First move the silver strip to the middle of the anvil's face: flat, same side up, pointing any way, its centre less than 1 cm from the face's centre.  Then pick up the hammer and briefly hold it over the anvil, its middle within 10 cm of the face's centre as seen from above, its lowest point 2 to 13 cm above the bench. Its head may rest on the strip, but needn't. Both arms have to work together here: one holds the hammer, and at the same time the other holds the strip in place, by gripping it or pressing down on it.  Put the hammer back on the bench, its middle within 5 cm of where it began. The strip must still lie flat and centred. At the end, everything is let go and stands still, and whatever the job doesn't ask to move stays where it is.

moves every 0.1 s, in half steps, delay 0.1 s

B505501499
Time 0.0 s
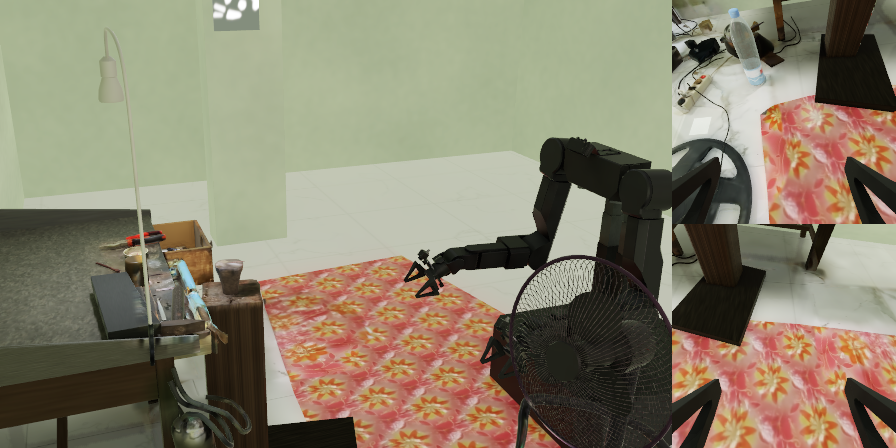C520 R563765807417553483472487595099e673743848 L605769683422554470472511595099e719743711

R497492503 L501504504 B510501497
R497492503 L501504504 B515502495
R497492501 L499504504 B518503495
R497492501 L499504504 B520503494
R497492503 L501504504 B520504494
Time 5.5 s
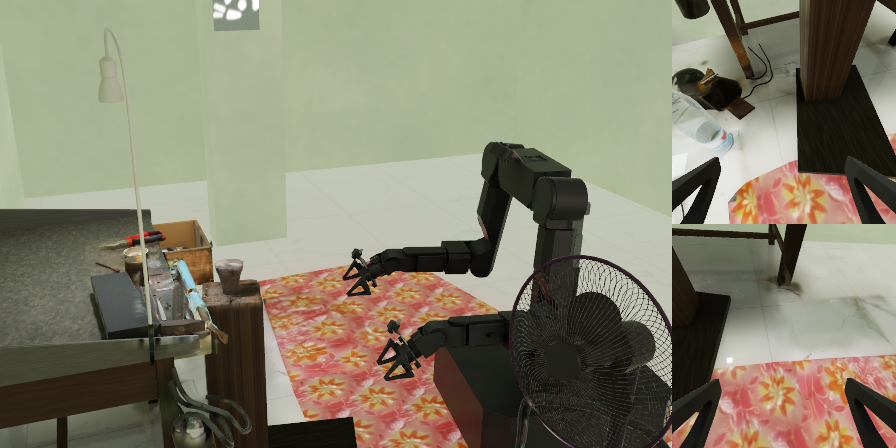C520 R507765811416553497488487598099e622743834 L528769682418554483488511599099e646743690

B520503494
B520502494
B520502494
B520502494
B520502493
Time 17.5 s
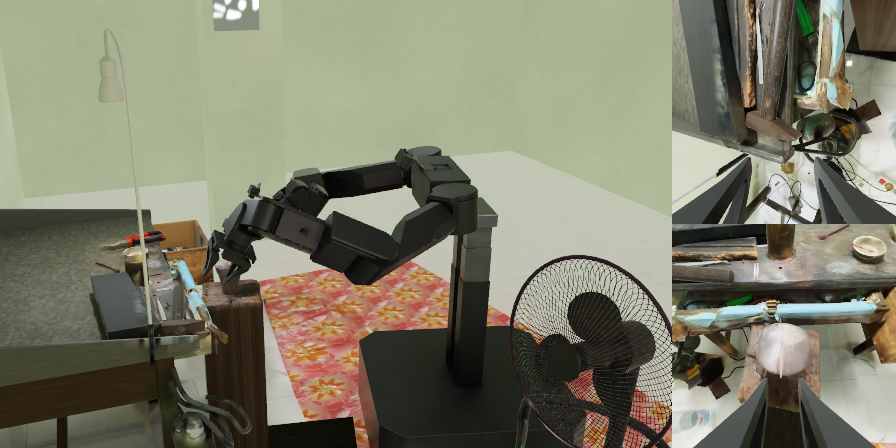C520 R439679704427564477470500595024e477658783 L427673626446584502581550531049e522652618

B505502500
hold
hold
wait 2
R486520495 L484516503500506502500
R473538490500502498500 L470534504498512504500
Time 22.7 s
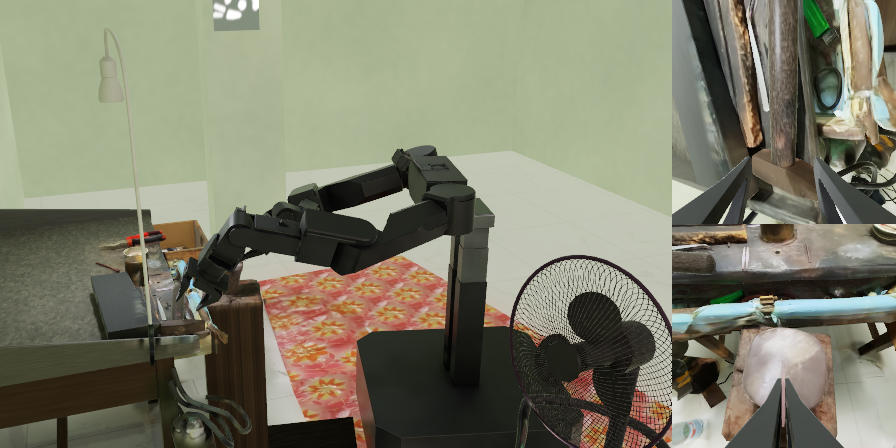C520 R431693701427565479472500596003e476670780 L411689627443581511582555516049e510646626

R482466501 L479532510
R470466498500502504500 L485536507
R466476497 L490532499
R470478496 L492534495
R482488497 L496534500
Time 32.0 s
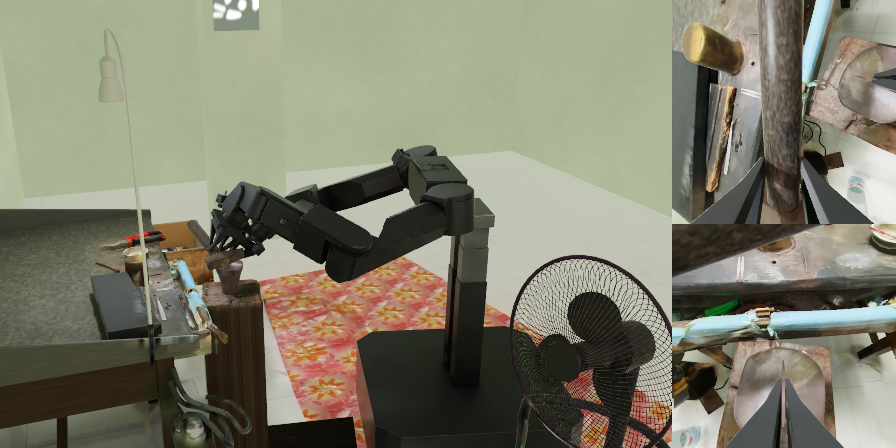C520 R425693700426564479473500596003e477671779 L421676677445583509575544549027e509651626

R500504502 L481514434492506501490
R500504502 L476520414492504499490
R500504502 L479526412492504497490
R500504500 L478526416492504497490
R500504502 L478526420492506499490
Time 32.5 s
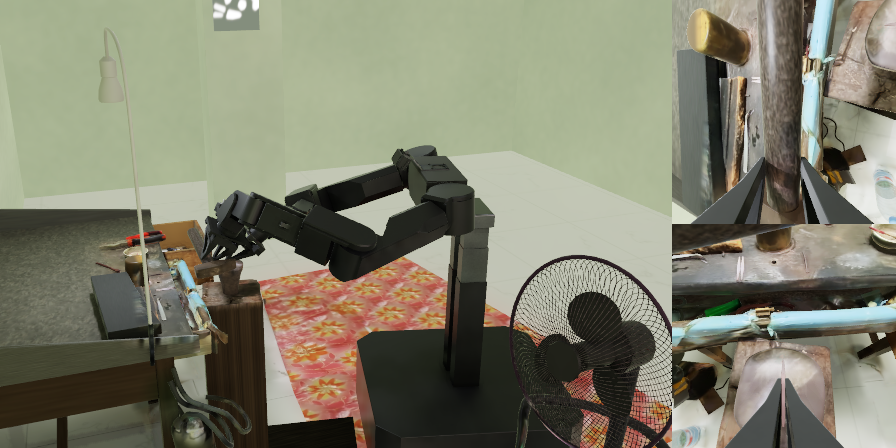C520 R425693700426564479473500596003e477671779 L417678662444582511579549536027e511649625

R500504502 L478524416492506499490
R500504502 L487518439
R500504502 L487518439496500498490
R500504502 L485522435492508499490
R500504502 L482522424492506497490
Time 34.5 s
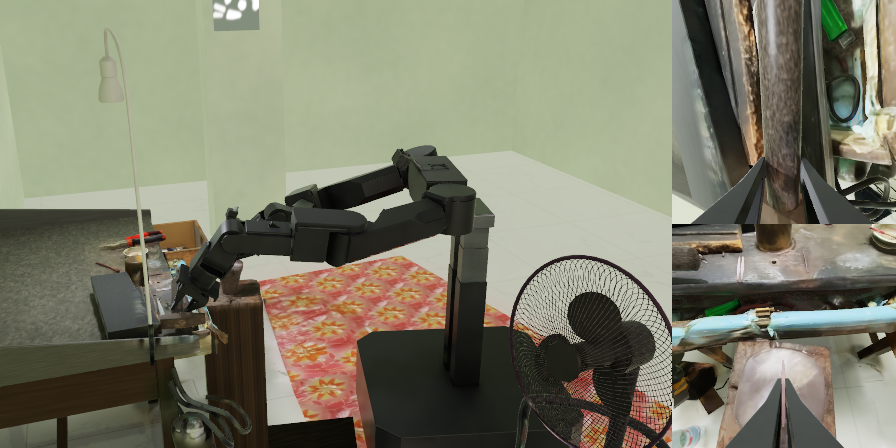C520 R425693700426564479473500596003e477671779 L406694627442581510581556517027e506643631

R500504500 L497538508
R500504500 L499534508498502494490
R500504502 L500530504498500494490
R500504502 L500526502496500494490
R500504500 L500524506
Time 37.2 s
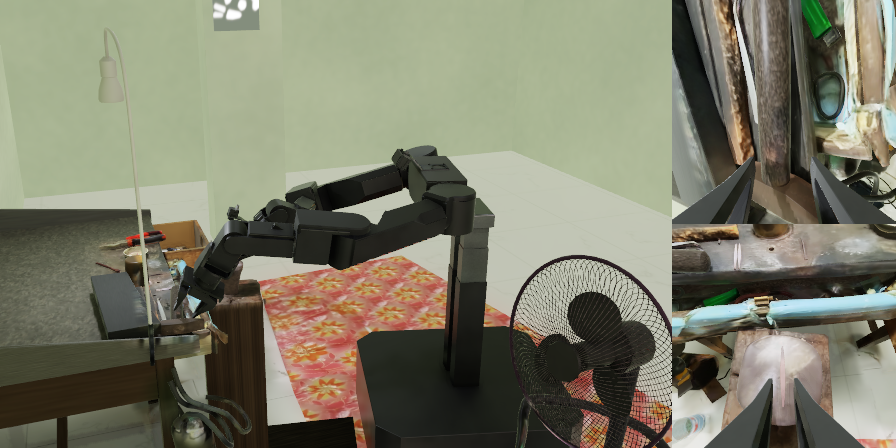C520 R431691701431570481474501596016e476666779 L411693628445583509583553516044e509643627

R531410516497496514500 L531428492
R516430521499498512500 L523442494
R502454520499502510500e497452518 L512468499
R493460513499500510500e497462514 L504480498
R491462515499500510500 L502486496
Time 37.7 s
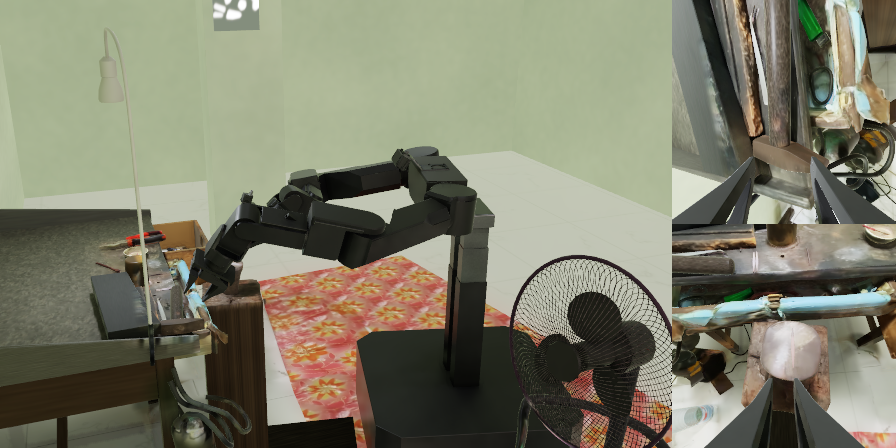C520 R438683701430568479472501596016e475658779 L416684627444582510583554516044e515640622

R489466517499502508500 L502486496
R489468515499502508500 L502488494
R487466515499502508500 L502492496
R491474511498500506500 L500496498
R496486506
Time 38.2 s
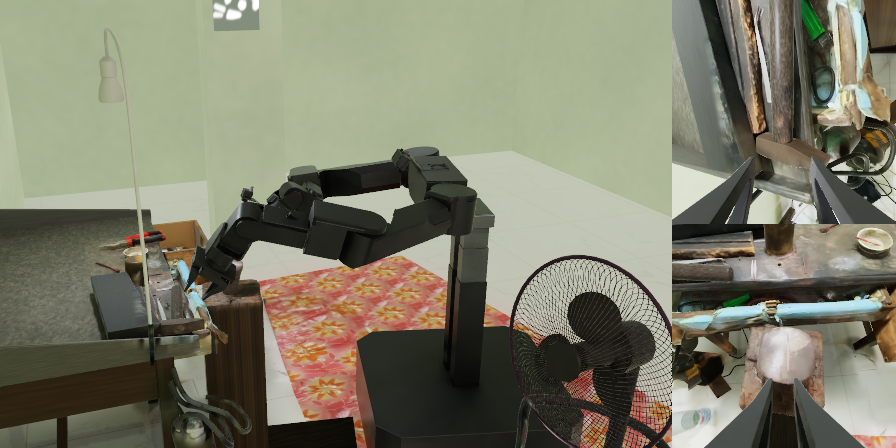C520 R436680703428566480473500596016e475655780 L416683626443582510582555516044e516640622

R500494502
R500496500
R500496500
hold
hold
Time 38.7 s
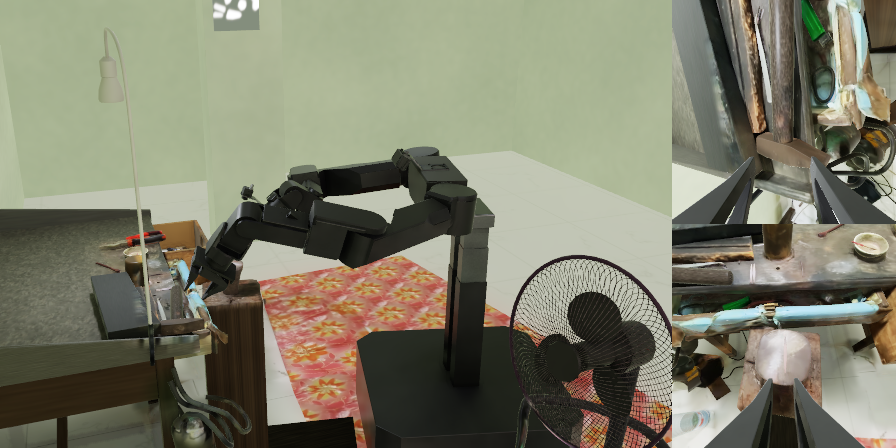C520 R437679703428566479472500596016e475655781 L416683626443582510582555516044e516640622

hold
hold
hold
hold
hold
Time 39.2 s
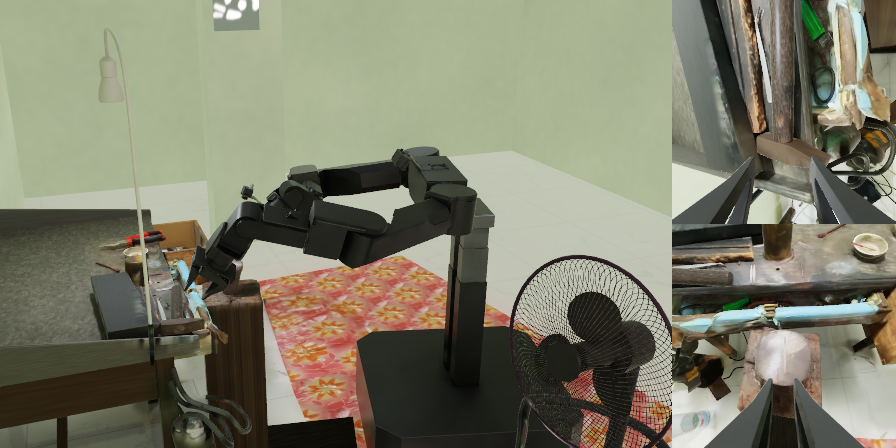C520 R436679703428566479472500596016e475655781 L416682626443582510582555516044e516640622

hold
hold
hold
hold
hold
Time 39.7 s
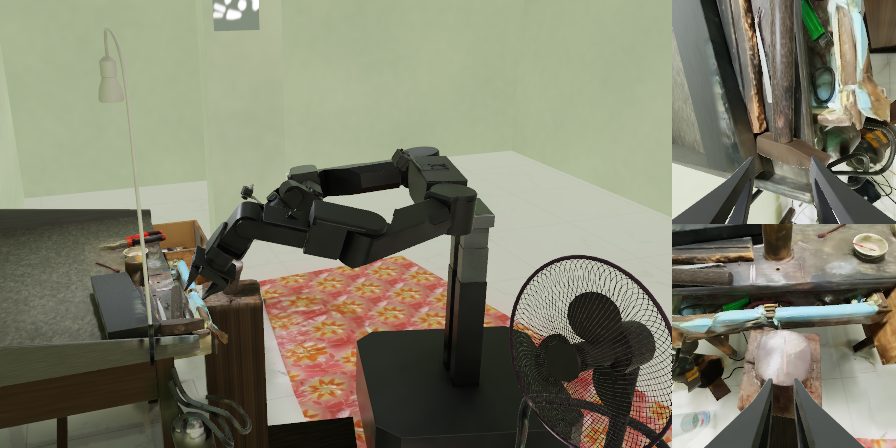C520 R436679703428566479472500596016e475655781 L416682626443582510582555516044e516640622

done
